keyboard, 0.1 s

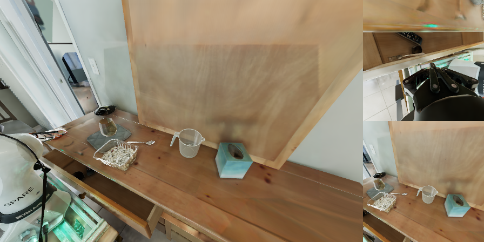R -673 584 344, 53 85 -1, 72 -46 -52, 1. Camera 536, 3 57 82, 100 -5 0

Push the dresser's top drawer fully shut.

> d7 f1 w9 i2 l1 x1
